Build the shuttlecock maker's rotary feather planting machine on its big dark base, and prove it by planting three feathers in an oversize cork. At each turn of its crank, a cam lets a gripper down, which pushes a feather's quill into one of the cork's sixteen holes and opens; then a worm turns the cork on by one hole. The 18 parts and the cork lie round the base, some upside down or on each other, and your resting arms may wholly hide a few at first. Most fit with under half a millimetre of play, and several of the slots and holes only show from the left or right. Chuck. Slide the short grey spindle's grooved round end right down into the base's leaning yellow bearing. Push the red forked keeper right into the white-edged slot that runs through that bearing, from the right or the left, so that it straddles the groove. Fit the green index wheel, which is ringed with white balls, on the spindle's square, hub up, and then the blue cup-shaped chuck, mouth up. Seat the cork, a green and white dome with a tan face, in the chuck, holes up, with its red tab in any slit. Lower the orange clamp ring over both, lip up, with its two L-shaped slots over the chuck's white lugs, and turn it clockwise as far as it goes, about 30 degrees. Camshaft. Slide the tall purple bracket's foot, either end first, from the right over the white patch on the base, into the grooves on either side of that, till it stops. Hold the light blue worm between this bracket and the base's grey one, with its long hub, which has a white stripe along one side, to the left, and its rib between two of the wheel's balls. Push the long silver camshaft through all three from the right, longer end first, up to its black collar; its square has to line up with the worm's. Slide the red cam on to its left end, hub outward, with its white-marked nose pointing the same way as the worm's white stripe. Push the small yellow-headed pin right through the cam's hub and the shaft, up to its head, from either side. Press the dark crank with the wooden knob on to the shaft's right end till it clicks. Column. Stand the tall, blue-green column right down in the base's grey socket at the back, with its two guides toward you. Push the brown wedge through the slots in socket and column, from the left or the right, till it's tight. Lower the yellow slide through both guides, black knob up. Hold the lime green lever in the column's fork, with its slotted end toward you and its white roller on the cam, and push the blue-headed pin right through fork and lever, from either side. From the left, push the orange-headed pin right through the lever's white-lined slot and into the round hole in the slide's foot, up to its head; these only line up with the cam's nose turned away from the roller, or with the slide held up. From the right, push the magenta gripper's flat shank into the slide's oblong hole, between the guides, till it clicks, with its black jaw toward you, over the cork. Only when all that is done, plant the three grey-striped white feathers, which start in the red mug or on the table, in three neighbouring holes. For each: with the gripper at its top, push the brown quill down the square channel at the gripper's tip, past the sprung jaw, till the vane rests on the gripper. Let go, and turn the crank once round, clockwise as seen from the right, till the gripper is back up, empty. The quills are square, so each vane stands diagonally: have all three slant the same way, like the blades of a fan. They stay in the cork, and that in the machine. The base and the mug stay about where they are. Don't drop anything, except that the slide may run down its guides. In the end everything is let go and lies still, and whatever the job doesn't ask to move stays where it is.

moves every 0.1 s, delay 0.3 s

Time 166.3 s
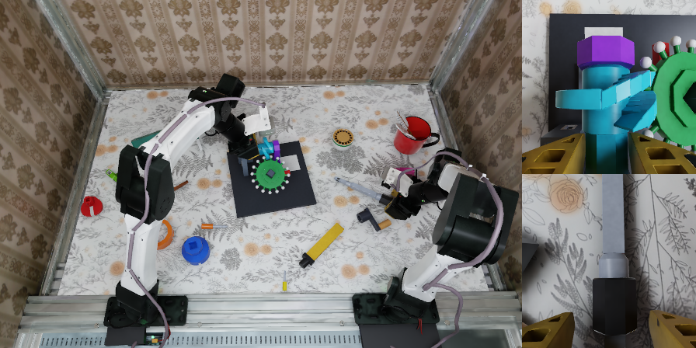C560 R583737363461589523549500587048 L492709392550586505518495402026

R497501501
R498501501
hold
hold
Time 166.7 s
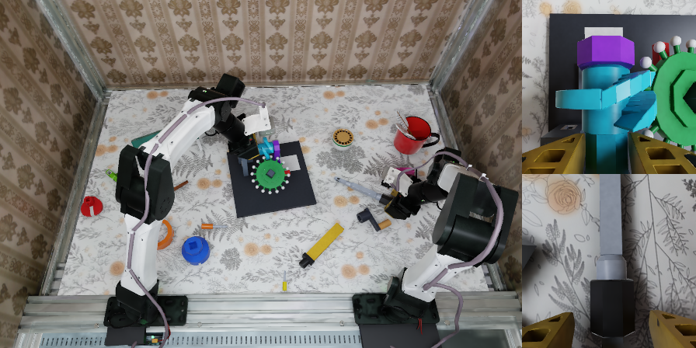C560 R583737363461589523550500587048 L492709392550586505518495402026

hold
hold
R501500500499500499460
R501500500499500499460
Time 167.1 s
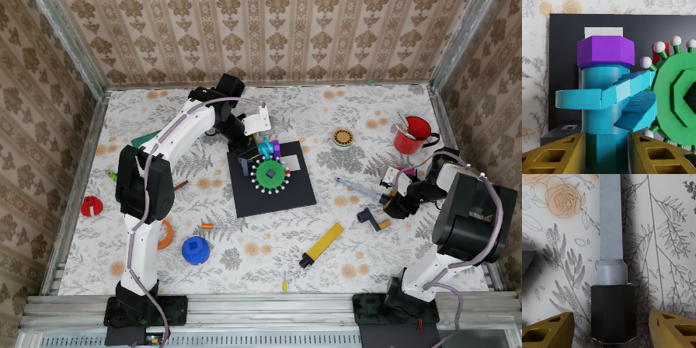C560 R583738364460589522551501586048 L492709392550586505518495402026

R501500500499500499471
R501500500499499499474
R501500500499499499474
R502500500499500499474
